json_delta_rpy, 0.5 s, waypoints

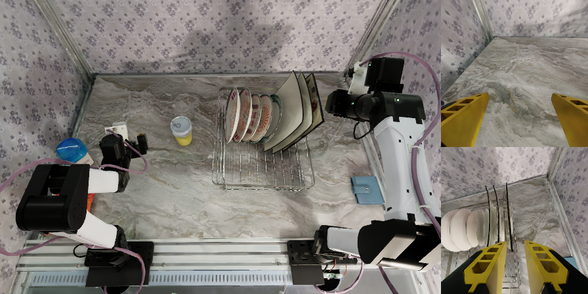R 349 -330 284, 66 4 -75, -13 -98 -16, 26. L 376 337 70, 87 18 -45, 19 -98 -4, 93. Camera -111 -4 852, 50 0 -87, -1 -100 -1

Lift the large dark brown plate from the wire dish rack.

{"right": {"position": {"x": -16.7, "y": 6.6, "z": -3.1}, "rotation": {"roll": 7.2, "pitch": 4.0, "yaw": 7.4}, "grip": 0.27}}
